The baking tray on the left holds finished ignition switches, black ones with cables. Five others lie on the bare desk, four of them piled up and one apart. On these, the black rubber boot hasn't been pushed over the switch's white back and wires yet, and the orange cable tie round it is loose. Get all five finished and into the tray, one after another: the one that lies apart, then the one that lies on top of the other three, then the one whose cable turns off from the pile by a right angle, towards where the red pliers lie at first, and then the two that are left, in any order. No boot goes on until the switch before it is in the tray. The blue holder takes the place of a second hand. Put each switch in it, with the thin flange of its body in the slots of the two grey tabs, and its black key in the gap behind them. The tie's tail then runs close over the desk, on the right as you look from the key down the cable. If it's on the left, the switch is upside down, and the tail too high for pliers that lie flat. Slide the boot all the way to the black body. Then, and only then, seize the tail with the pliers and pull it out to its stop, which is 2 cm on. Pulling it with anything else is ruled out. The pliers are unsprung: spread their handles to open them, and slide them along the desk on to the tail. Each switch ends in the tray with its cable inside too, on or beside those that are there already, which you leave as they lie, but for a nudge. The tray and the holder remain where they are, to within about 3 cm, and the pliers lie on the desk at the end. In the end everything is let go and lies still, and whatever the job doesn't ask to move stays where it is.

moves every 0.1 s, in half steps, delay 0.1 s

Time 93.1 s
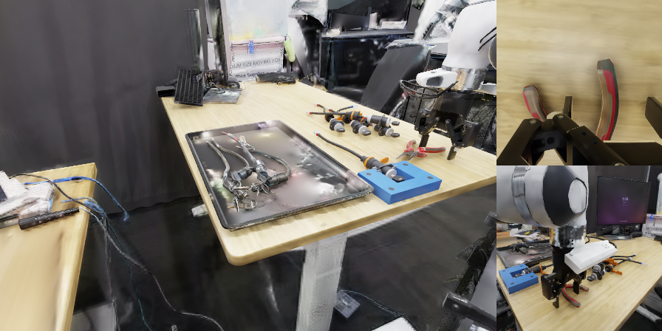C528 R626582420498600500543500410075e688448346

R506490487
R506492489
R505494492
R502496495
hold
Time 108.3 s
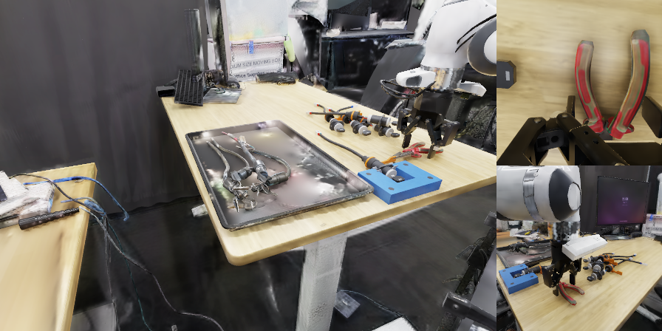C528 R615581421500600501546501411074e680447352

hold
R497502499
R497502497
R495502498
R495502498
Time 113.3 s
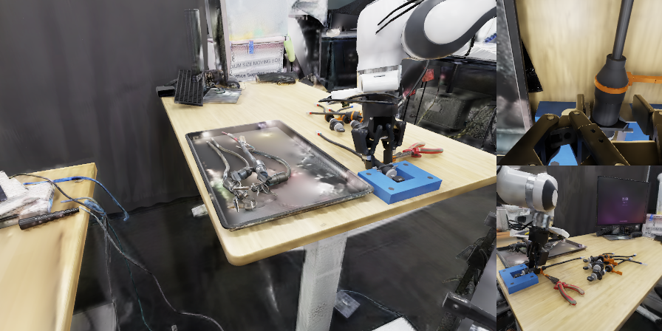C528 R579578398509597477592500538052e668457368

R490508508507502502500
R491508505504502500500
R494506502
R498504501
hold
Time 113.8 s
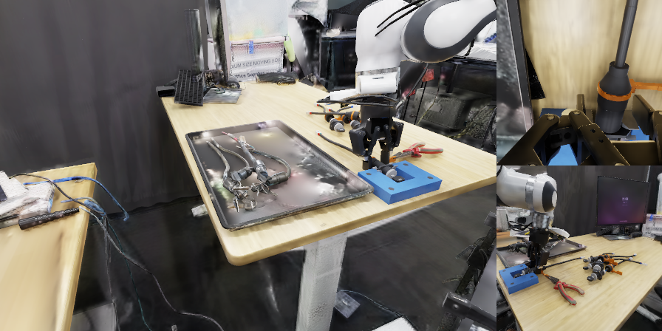C528 R578579399508598480593500538052e668458369

hold
hold
hold
R500498500500500500460
R500498500500500500460
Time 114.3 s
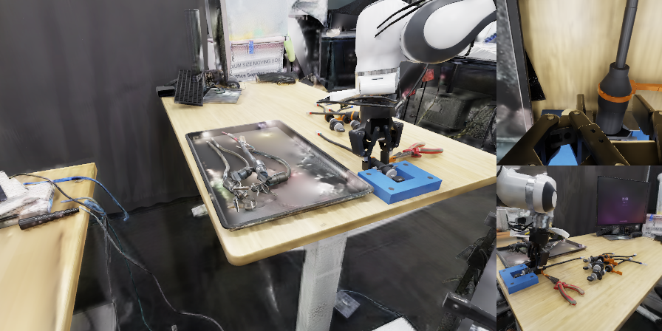C528 R578579399508598480593500538050e668458369

R500498500500500500460
R500498500500500500461
R500498500500500500471
R500498500500500500471
R500498500500500500471
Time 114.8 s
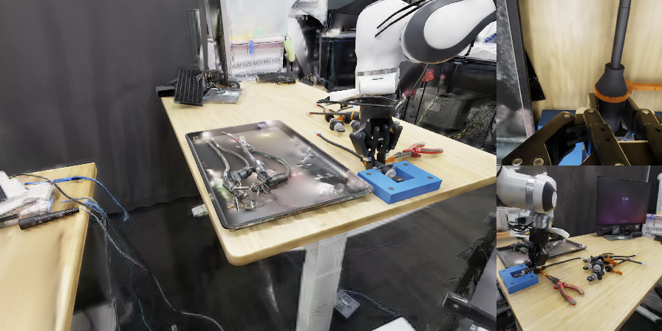C528 R578579399508598480593500538029e668457369

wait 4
R500476500
R502452499
R502410499
R501376497
R500352504
R502344510499498498490e495422438
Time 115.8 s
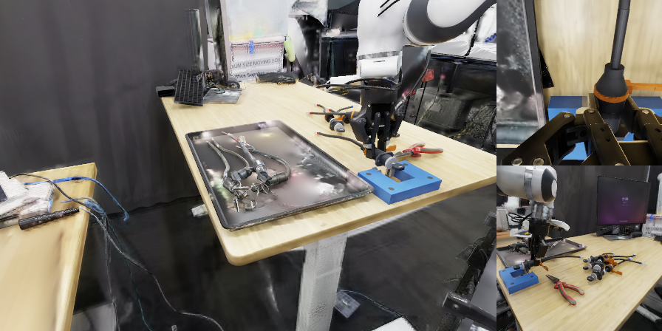C528 R576569400506598480593502535029e670455366

R508386514498514494490e485432450
R509428518497530493490
R508462521497542493490
R504478522497550493490
R497486527498554494490
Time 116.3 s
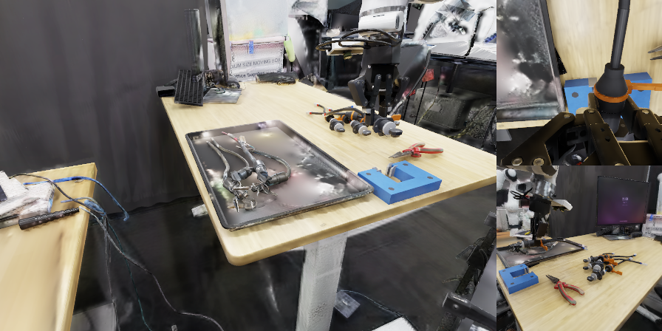C528 R574552403503598479598501521029e669447360

R491492533499554496490
R484494536499556498490
R480494538499556498490
R478494538499556496490
R479494540499556496490
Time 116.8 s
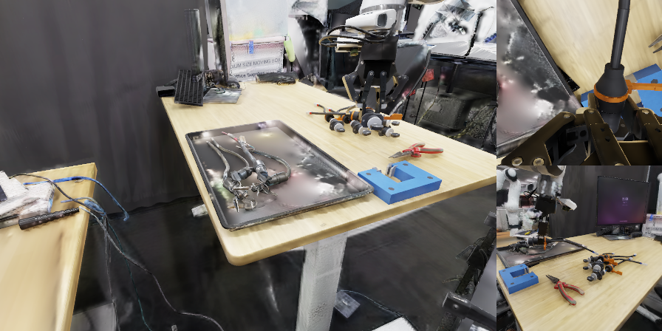C528 R571551408495598478599501486029e668446360

R479492540500556496490
R482492541500556496490e458470490
R482492543500556496490
R485494544500556496490
R485492544502556495490
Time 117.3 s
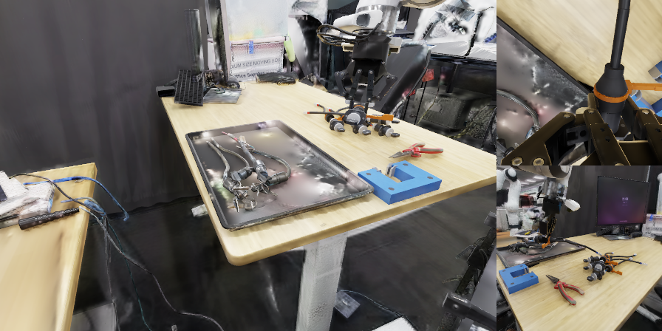C528 R566551414487597480588501452029e664445360

R485494544502558495490
R484494542502558495490
R486494542500556494490
R486494542500556494490
R484492542500556496490
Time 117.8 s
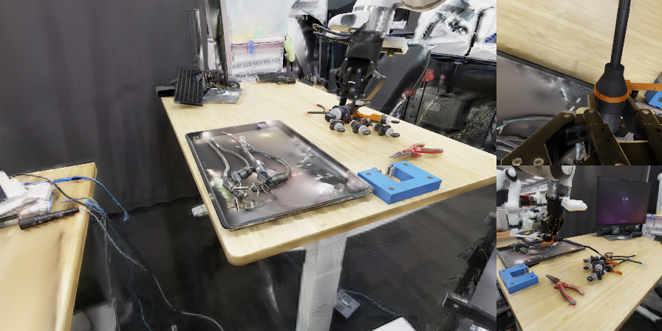C528 R562551420482597485565501424029e660443360

R484492542500558496490
R483492541500558496490e449472485
R480494538500558494490e445472485
R477494535502556493490
R472492534502556493490
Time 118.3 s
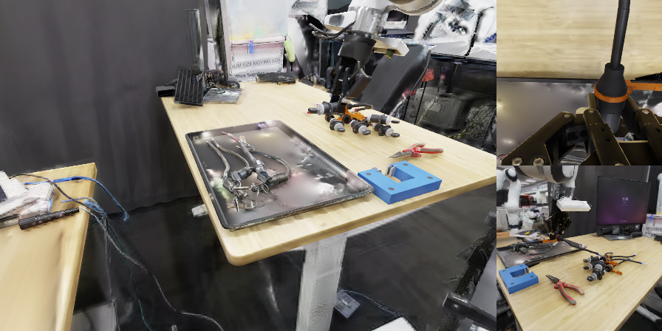C528 R557551427477597491533499406029e654441360

R472490534502556493490
R472490534502558495490
R474492533500558496490
R474492532500558496490
R474494532500558496490
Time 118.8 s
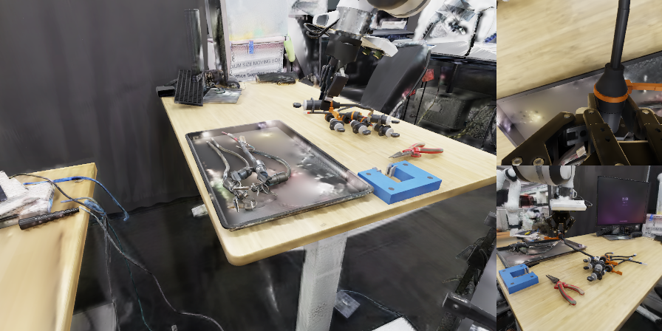C528 R550551433476597500498499400029e646439360

R474494532500558496490
R474494532500558496490
R474492532499558496490
R474492532499558496490
R474492533500558496490
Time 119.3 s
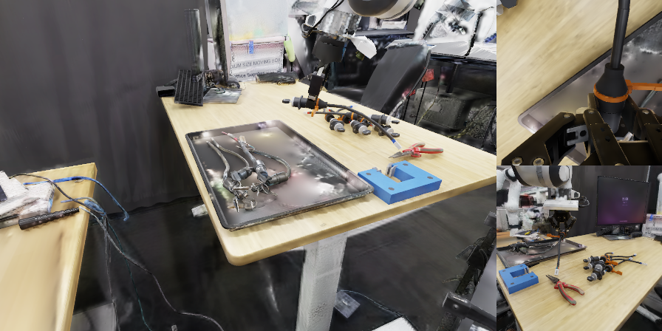C528 R543551438478597508462499407029e637439361

R474494532500558496490
R474496532500556496490
R474496533500556496490
R475498535500556496490e440506495
R477500535500556494490e441510497
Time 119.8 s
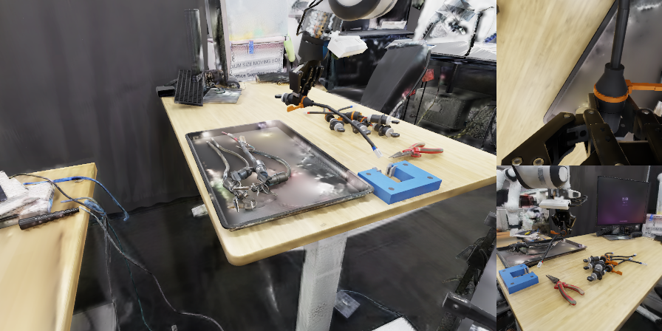C528 R536550443482597514432498427029e628440361

R478504532500556494490
R478506528498558494490
R483518524498554494490
R485530523497550493490
R493558520495534493490
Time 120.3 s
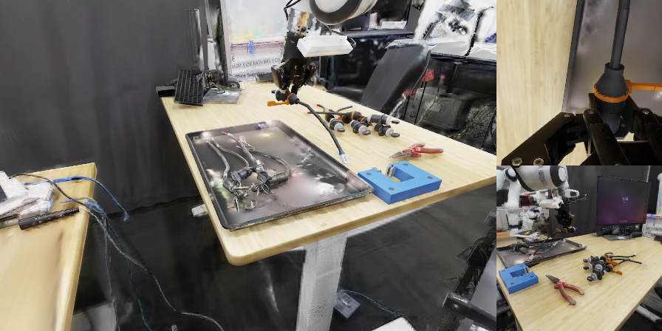C528 R529550448487597520411498455029e619442360

R496582519495520493490
R503594514495510493490
R505592513497506493490
R504580511498504494490
R502556510
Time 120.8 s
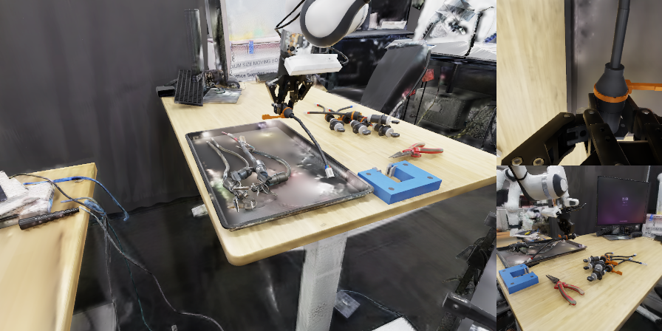C528 R528561450491598520406499465029e614447364

R503546507
R503540507
R505540507
R506540504
R506540504
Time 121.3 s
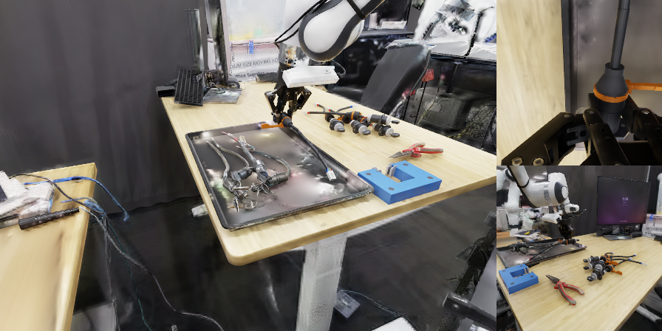C528 R528567450491598520406498466029e613451366

R506538504
R507536506
R507534506
R506528504
R506524504
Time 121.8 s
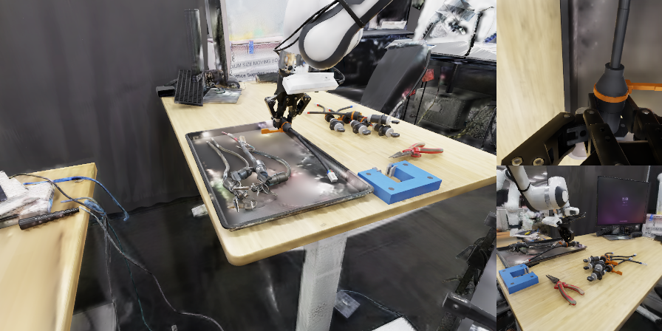C528 R528571450491598520406498466029e612453367

R506520504
R506518504
R506518504
R506518504
R505516502
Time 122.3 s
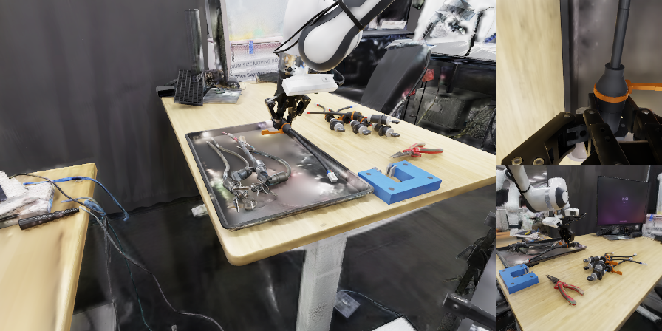C528 R528572450492598520406499466029e612453368

R503512503
R503506501
hold
R504498499
R504496499
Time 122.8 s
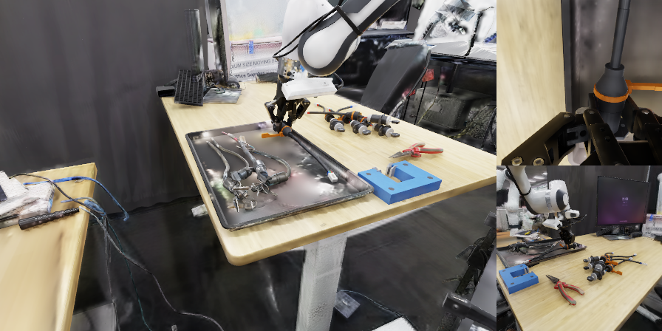C528 R528574451492598520406500466029e611455369

R503498497
R503498497
R503498497
R503498497
R501498497
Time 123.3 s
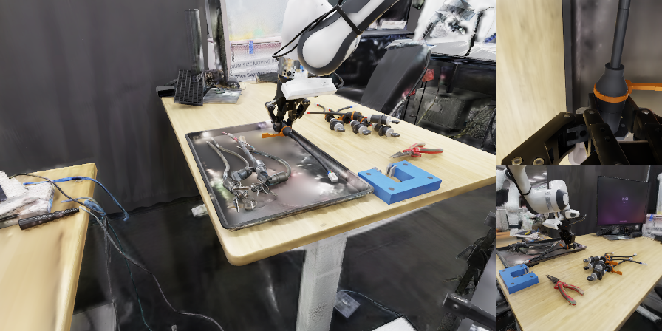C528 R528574451493598520406500466029e611455369

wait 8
R502502499
R502508499
R502516499
R502522499
R502526499
R502532499
R500534500
R498532501
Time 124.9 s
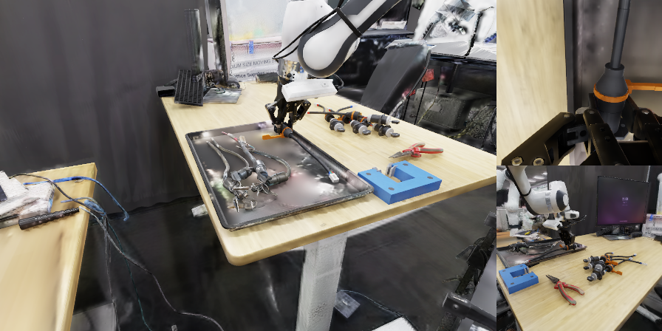C528 R529576450494598520406501467029e611455369

R496526501
R495520504
R494516507
R494514507
R494514507
R494512507
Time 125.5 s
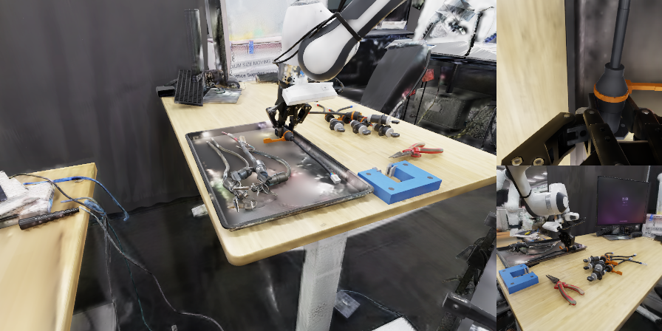C528 R529578450495598519406501467029e610456369

R493510505
R495506504
R496506501
R498506501
R498506501
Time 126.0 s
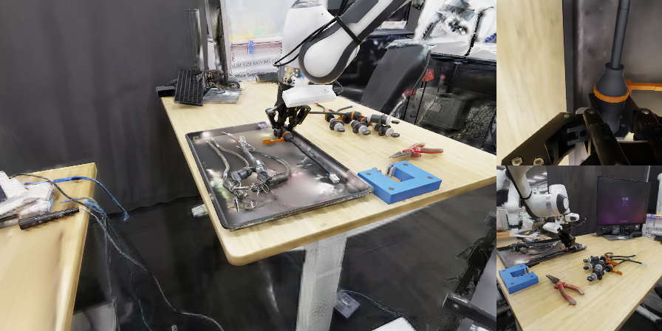C528 R529579451493598520406500466029e610457370

R500506500
R499506498
R499504498
R500500500
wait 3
R502500499500500500514
R502500499500500500511
R502500499500500500511
hold
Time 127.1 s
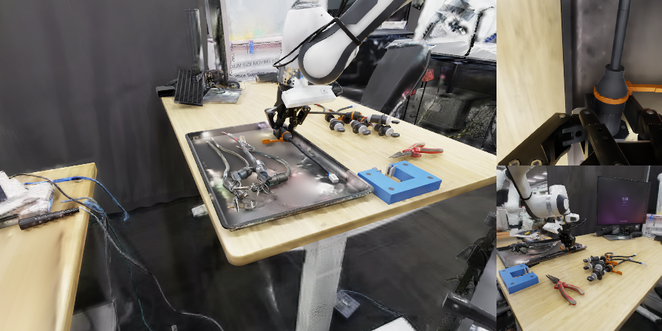C528 R529579451493598520406500466038e610457370

R499490503
R500488504
R501490502
R502492499
R501494497
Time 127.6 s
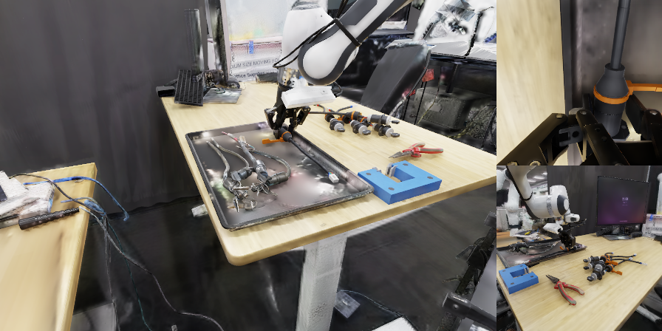C528 R528579451493598520406500467040e610458370

R503494497
R503494497
R503472492
R506452487
R508428482
R513414473
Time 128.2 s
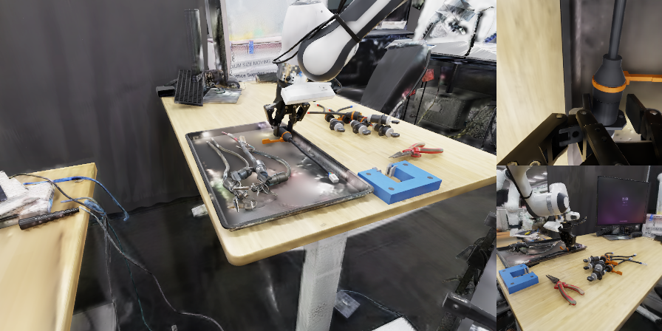C528 R527576452492597522406500466040e610456369

R530394473492494497500
R547380478490490495500
R576410486487484494500
R597444491487482494500
R608480491485480495500
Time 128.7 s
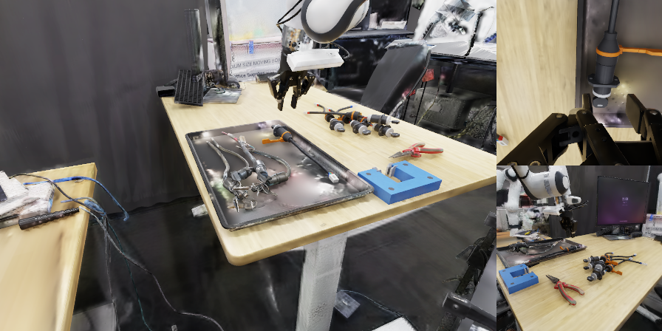C528 R532556453492597522407501463040e616446364

R582500486486482497500
R578506485486482497500
R579502487486480497500
R588496490486478497500
R570494488489484498500e528480485
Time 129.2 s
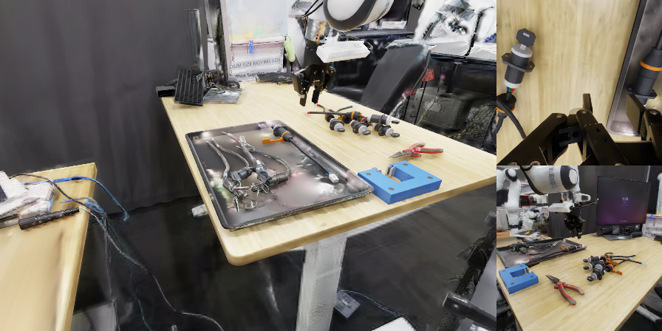C528 R548555456493598517411502454040e624443363

R575492488489484498500e528478485
R577492488488482496500
R590492494488478496500
R574492493489484498500
R577494494489482498500
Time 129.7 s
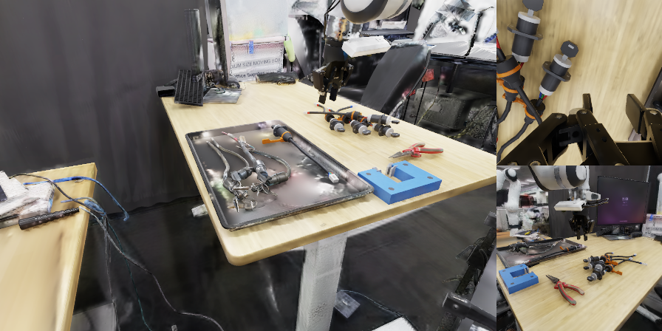C528 R562554459494599513415502447040e629441362

R576494492489482498500
R583492492488478496500
R564492488489482498500
R567492489489482500500
R570492493489482500500
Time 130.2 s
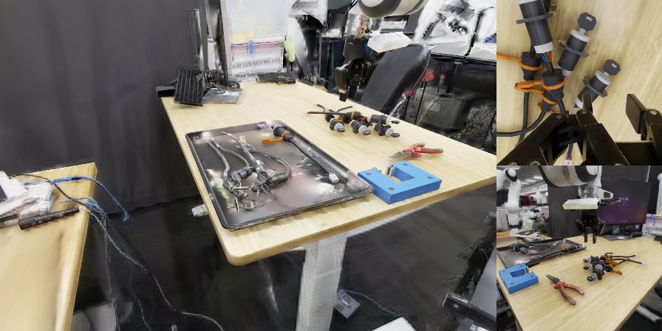C528 R577554462497600509421503439040e635440362

R581490495489480498500
R563490491489484500500
R562494494489482500500
R555498494488482502500
R554500496488482502500
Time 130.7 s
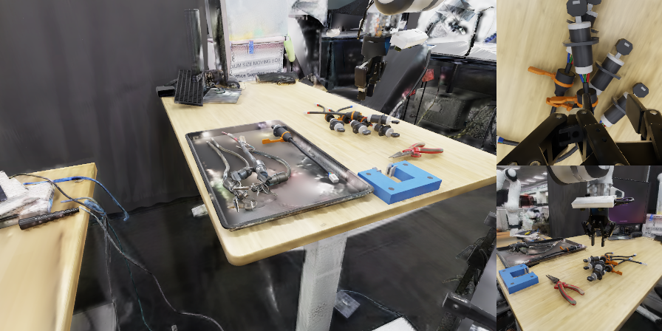C528 R592554464500600506426504433040e639439361

R551502498490482502500e514502503
R530500499491486504500e508502503
R513510495491488504500
R500516496493490503500
R496522495493492503500
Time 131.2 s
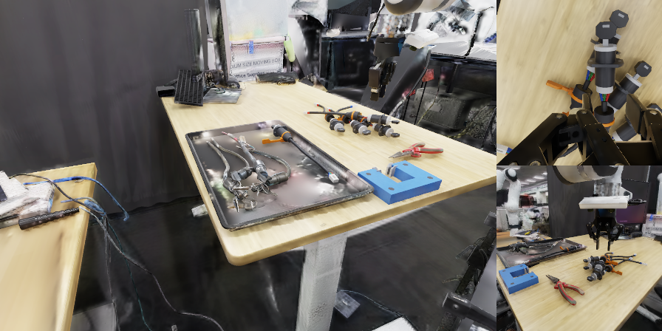C528 R600555464501600503431503428040e642440361

R494526496493492503500
R494528496493492503500
R495528498494492502500
R494528502494492502500
R495526504496492501500
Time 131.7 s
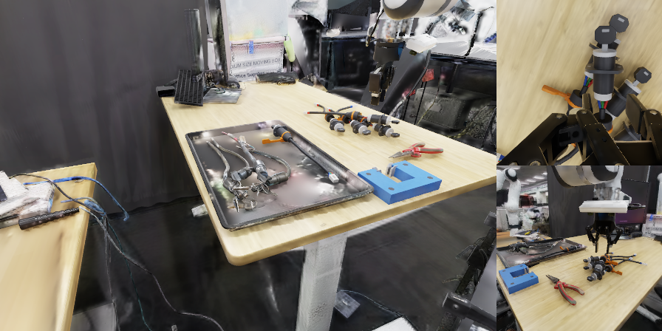C528 R600558463501600501432502426040e641441362

R496520506496492501500
R495514508499494503500
R495510510499494503500
R495508510499494503500
R495508510499494503500
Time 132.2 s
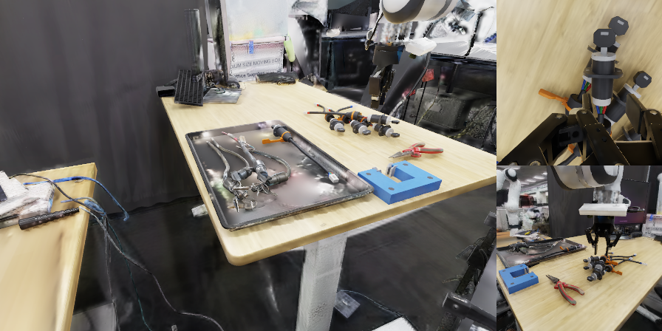C528 R600560462501600500433501426040e641441363

R495508510499494503500
R495508508
R496506506
R497504503
hold
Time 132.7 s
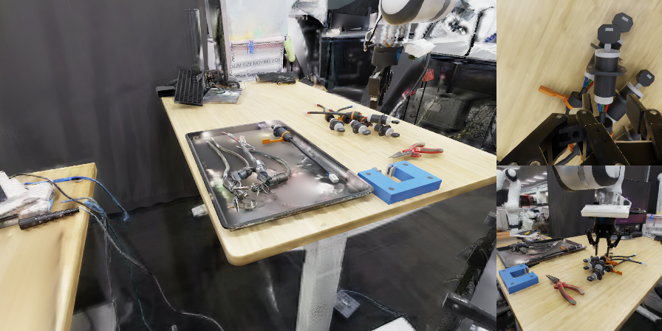C528 R600561464500600500435500424040e642443364

hold
R499496498
R500496496
R500498496
R500498496
R500498496
R500498496
R500498496
R500498496
R500498496
R501498497
R499496498
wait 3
R501502497
R502508495500502500500
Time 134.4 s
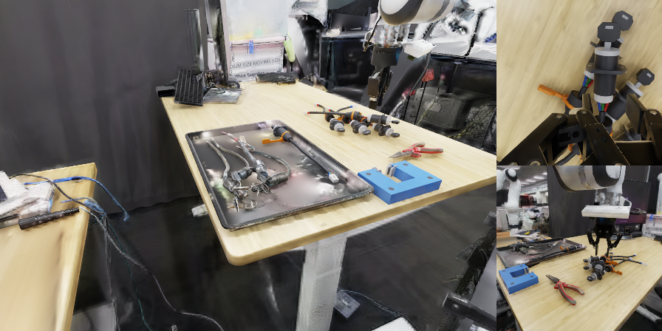C528 R600561464500600500435500424040e642443365

R502514493
R503520492501504502500
R502526493
R500530494
R499532498
R496534501
R493536505505502502500
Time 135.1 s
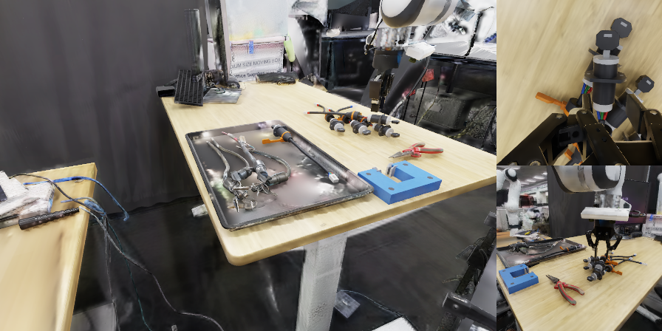C528 R601563462500600498434499425040e642443365

R493536505505502502500
R493538505505502502500
R494536507505502502500
R496536506505504502500
R497536508507504502500
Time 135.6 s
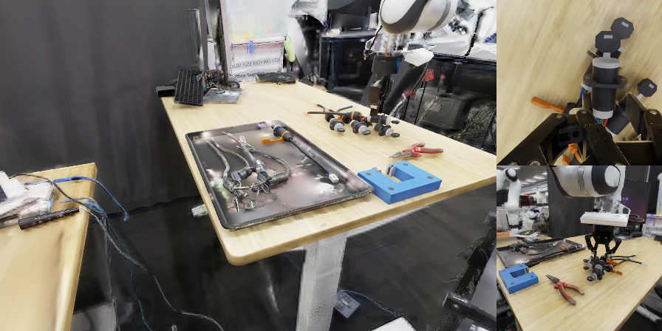C528 R601567462500600498434498425040e642444366

R497534508506502500500
R496528506506502500500
R494522507506502500500
R497518508506502500500
R497518508506502500500
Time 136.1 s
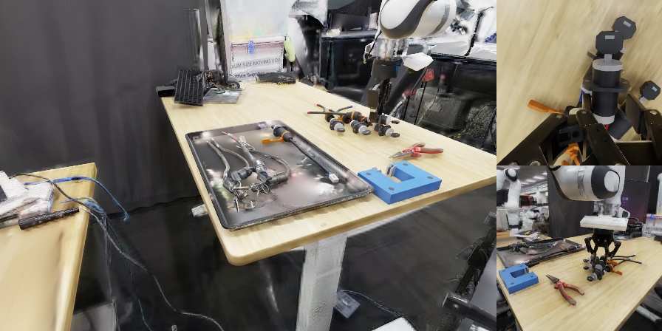C528 R600569462499600498434498425040e642446367

R498518507506502500500
R498516505
R499512503
R501504502
hold
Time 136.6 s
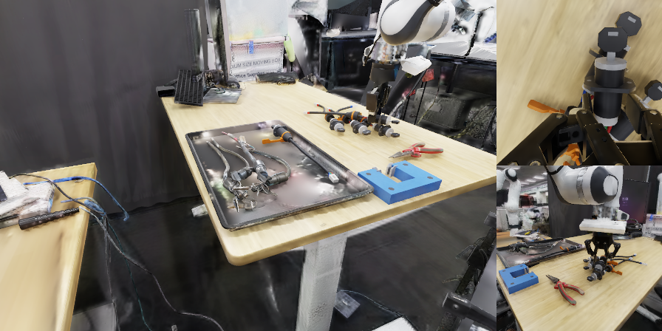C528 R600572462499600500434500425040e642446368

hold
hold
hold
hold
hold
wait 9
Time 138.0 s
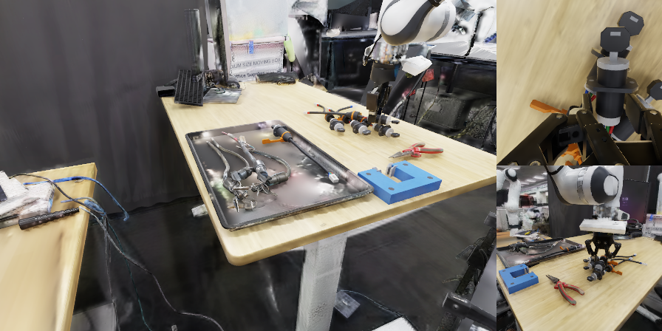C528 R600571463499600501433500425040e642446368

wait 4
R499502498500500500460
R499502498500500500460
R499502498500500500463
R501502497500500500473
R501502497500500500473
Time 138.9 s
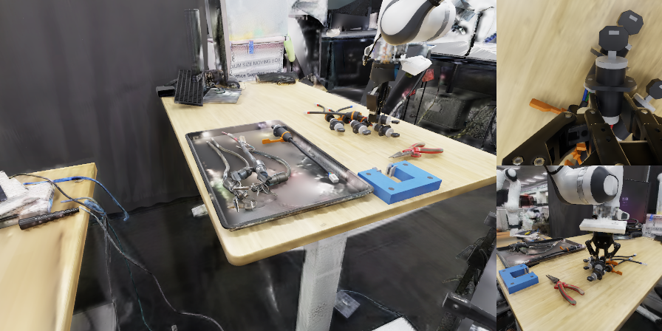C528 R600571463499600501434500425027e642446367

R501502497500500500473
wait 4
R499454498
R499408498497500499490
R496372484497504497490
R490350468499506496490
R478382442500512496490
R471426419502516495490
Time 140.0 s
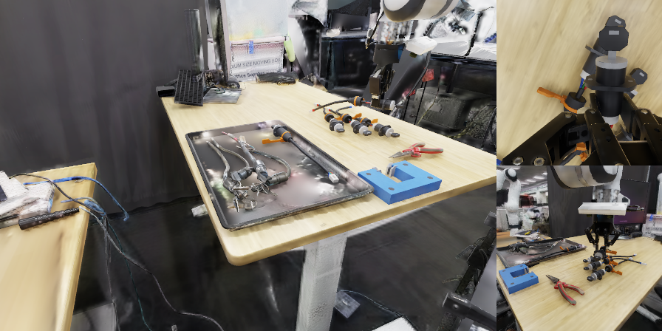C528 R599557461501600501432501426027e641440361

R468464401502520493490
R476484421500516496490
R475488428504518499490
R471486430506520500490
R464484424508522499490
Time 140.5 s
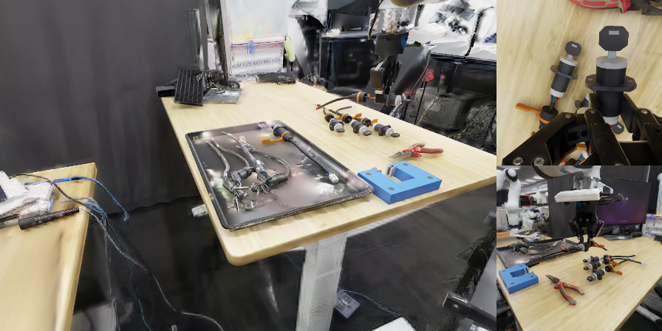C528 R595552446506600501427504432027e638430350

R468480439508518499490
R466478438508518499490
R464476434510520498490
R461478425510520498490
R465476443508516499490
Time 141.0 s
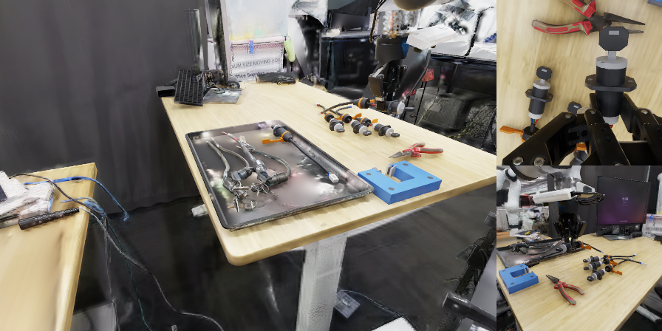C528 R591552432509600502420508441027e634425340

R466476438508516499490
R463474437508518499490
R458476428510522498490
R462476446508516499490
R461476442510516498490
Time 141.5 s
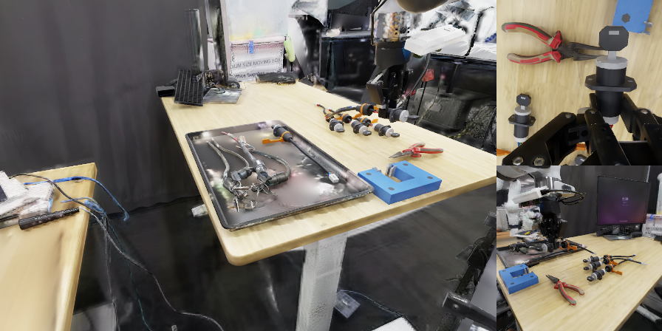C528 R587552417513599503415513449027e630421330

R459476438510518498490
R453478428510522498490
R458476446509516501490
R461496453509514501490
R463516459507514502490
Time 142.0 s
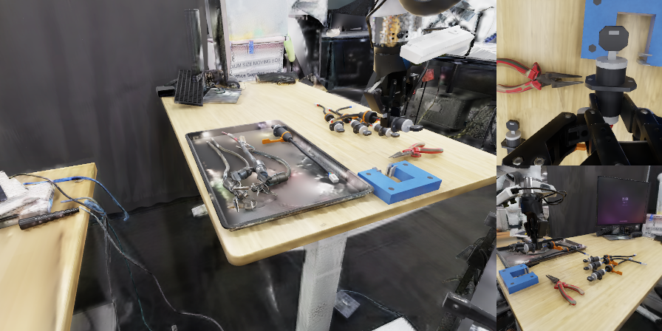C528 R583553403518598504411518458027e626419321

R466516472506510504490
R469528491506506504490
R471532507506502504490
R469536514504502505490
R465528515501502508490
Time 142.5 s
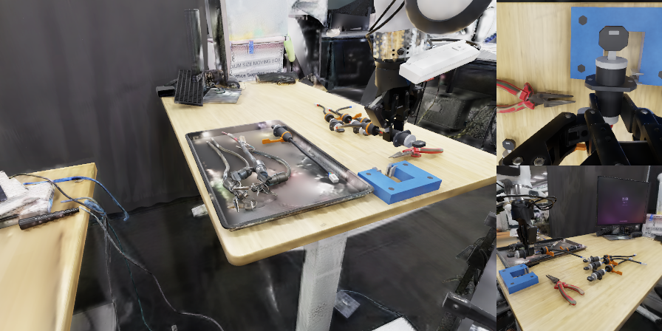C528 R582559397520598506410521462027e625419320

R466526517501502508490
R467520521501502508490
R471518524503502507490
R471516524502502506490
R473516523502502506490
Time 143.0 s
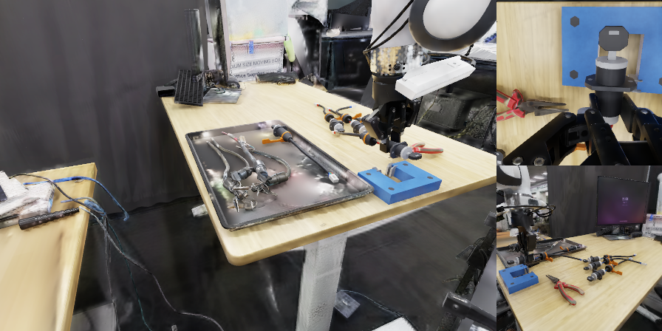C528 R582565396520598506409520463027e626421326

R470514522502502506490
R470514522501500508490
R469510525501500508490
R471504524502502506490
R471498524502502506490
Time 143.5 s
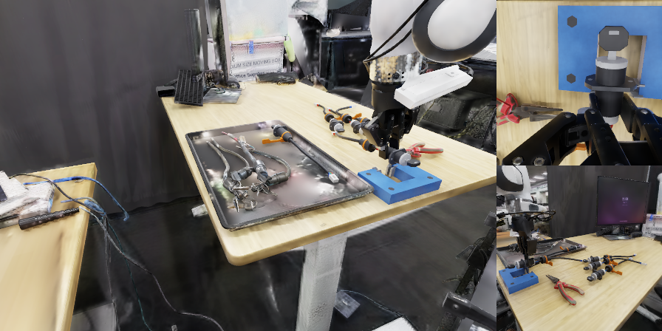C528 R582568396519598505409520462027e627422330

R469494525502502506490
R469492525502502506490
R469492525504502505490
R473494523
R480496516
